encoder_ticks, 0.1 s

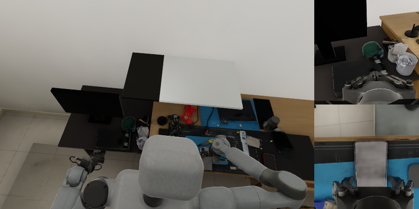R joints 31 10 -94 115 -48 38 -49, 348 -343 23, 11 0 -99, 0 100 0, 86. L joints 127 -58 -70 -135 -37 26 16, 294 332 137, 78 -21 -60, -25 -97 1, 0. Camera -105 -4 1311, 55 3 -83, 10 -100 3
2406,2162,980,3355,1501,2483,1493,86,3493,1384,1253,507,1629,2349,2234,0

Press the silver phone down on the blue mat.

2406,2162,980,3355,1501,2483,1493,86,3452,1378,1298,531,1626,2345,2236,0
